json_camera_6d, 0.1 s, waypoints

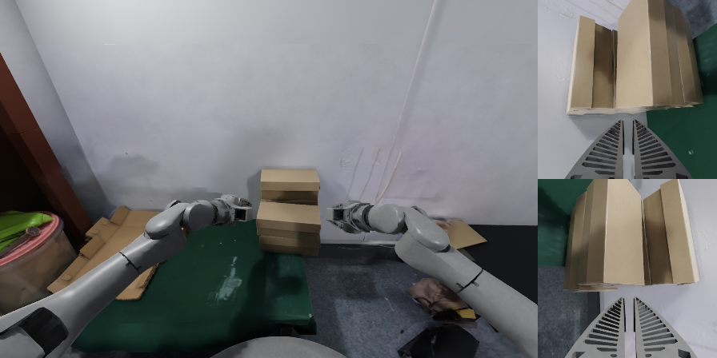R 230 137 816, -20 13 97, 8 -98 15, 14. L -76 115 849, 39 7 92, -8 100 -5, 14. Base. Camera 714, 0 -87 -49
{"right": {"position": [0.230, 0.137, 0.816], "rotation": [-0.975, -0.113, -0.190, 0.084, -0.984, 0.154], "gripper": 0.014}, "left": {"position": [-0.076, 0.115, 0.849], "rotation": [0.919, 0.053, -0.390, -0.077, 0.996, -0.046], "gripper": 0.014}, "base": [0.000, 0.000, 0.000]}

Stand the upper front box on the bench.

{"right": {"position": [0.220, 0.194, 0.848], "rotation": [-0.972, -0.116, -0.203, 0.084, -0.984, 0.158], "gripper": 0.014}, "left": {"position": [-0.066, 0.170, 0.874], "rotation": [0.942, 0.045, -0.333, -0.069, 0.996, -0.061], "gripper": 0.014}, "base": [0.000, 0.000, 0.000]}
